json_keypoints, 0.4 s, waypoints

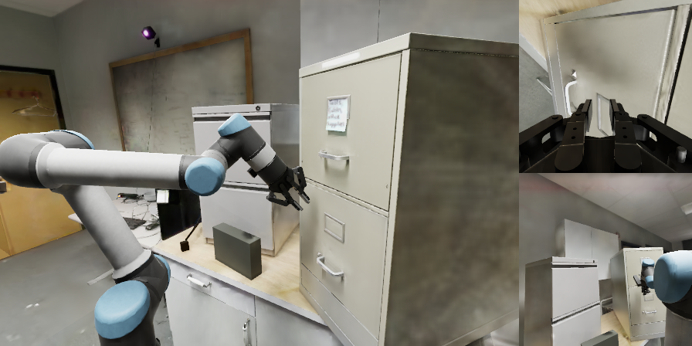R 389 -282 397, 42 -48 -77, 63 -46 63, 22. Camera -263 -572 650, 82 53 -23, 54 -84 -4
{"arm": {"points": [338.6, -225.1, 489.9, 376.0, -272.5, 384.1, 402.3, -291.7, 410.2]}}

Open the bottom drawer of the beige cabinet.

{"arm": {"points": [324.0, -234.0, 467.6, 362.8, -276.8, 360.4, 389.4, -296.7, 386.2]}}
